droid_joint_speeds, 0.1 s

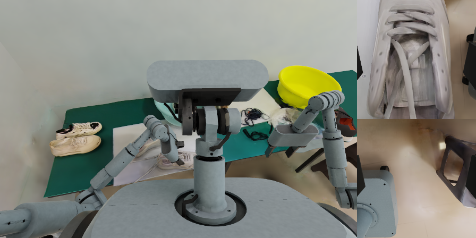R joints -25 59 93 -119 42 136 20, 387 -424 189, -3 0 -100, -2 -100 1, 88. L joints -154 -99 138 -96 -20 95 31, 451 13 90, 4 -39 -92, -100 -8 -1, 88. Camera 6 47 885, 65 -3 -76, -4 -100 1

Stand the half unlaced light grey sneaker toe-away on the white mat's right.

[0.00, 0.00, 0.00, 0.00, 0.00, 0.00, 0.00, 0.01, 0.04, 0.01, 0.00, 0.11, 0.02, -0.14, 0.06, 0.00]
